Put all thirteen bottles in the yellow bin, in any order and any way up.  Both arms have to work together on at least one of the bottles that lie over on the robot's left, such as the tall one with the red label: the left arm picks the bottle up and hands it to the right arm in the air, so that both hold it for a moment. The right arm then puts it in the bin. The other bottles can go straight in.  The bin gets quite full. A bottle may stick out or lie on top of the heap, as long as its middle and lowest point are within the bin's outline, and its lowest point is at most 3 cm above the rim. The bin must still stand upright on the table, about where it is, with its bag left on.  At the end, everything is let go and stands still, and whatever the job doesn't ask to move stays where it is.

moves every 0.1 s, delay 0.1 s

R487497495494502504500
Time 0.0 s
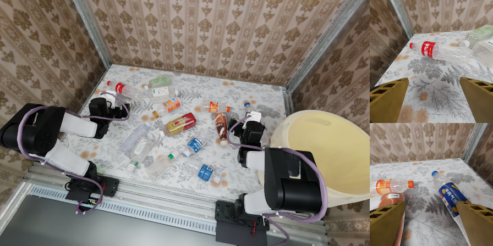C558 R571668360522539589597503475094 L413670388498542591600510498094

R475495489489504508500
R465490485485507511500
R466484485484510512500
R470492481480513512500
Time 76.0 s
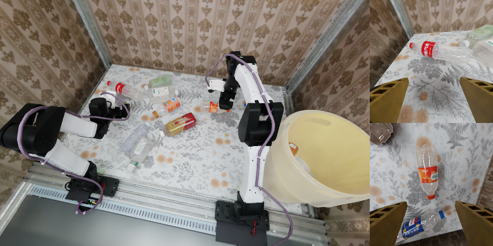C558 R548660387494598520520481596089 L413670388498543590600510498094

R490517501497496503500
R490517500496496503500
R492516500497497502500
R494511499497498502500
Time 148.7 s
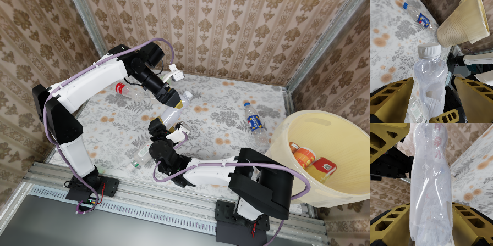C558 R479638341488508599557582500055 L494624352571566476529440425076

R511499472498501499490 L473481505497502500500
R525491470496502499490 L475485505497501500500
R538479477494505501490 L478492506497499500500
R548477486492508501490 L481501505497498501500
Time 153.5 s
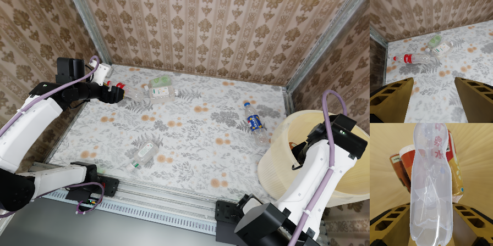C558 R597642295531595504539491408055 L429628373532565569590500457076

R507500499502503495514
R506498499501503496513
R506498498501503496500
R506498498501503496500
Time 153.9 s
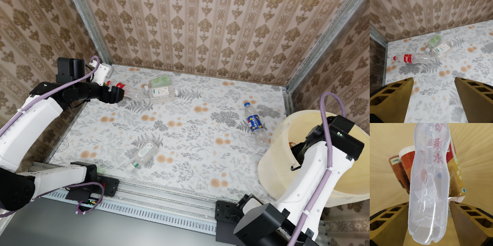C558 R598643295532595504539491408068 L429628373532565568590500457076

R506498498501503496500
R505483499502502496500
R504468500502500496500
R503456502503498497500
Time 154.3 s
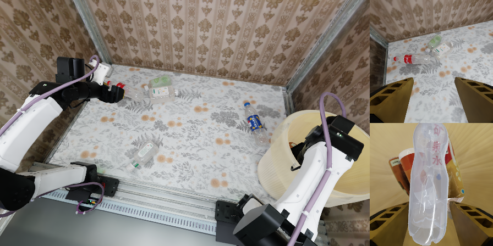C558 R599642296534594505538491408068 L429628373533565569590500457076

R501452502504495497500
R498461500502492499500
R495471499500490501500
R494482500500491503500
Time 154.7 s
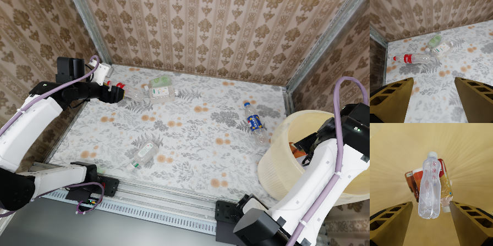C558 R601626297542590513541494409068 L429628373532565568590500457076

R494485502500491504500
R494487503501492504500
R495485505502492503500
R495486505502493503500
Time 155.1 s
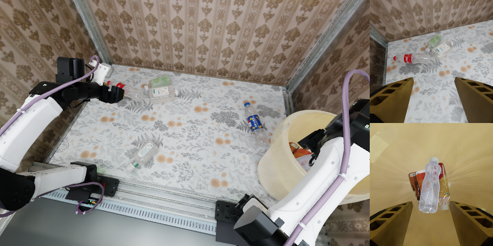C558 R601621297543589517546494412068 L429628373532566568590500457076

R495488504502493503500
R495490504502494503500
R495491504502494503500
R496490505502494503500
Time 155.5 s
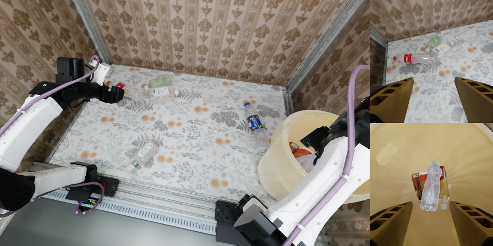C558 R601617298543588520550496414068 L429628373532566568590500457076

R497490505502495503500
R497494504501496503500
R496497503501497503500
R496499502501497503500
